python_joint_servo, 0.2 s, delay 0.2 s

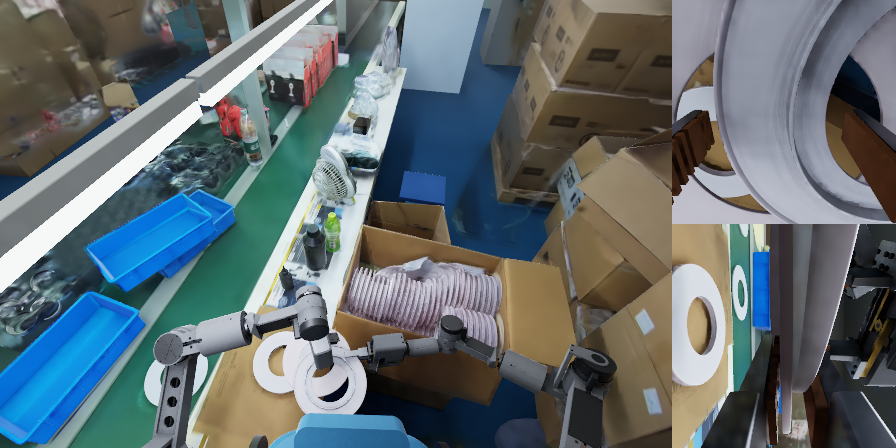R joints -19 54 -90 -4 -44 -17, 309 0 165, -14 99 0, 0 0 100, 9. L joints -32 93 -71 -124 97 -7, 303 81 181, -5 -4 -100, -94 -34 6, 58. Camera -43 10 1081, 69 4 -72, 3 -100 -2
right.servo_j([-0.340, 0.937, -1.568, -0.063, -0.763, -0.296])
right.gripper.move(0.009)
left.servo_j([-0.553, 1.622, -1.242, -2.163, 1.691, -0.118])
left.gripper.move(0.058)

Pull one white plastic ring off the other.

right.servo_j([-0.340, 0.926, -1.591, -0.066, -0.747, -0.286])
right.gripper.move(0.004)
left.servo_j([-0.568, 1.630, -1.224, -2.174, 1.700, -0.118])
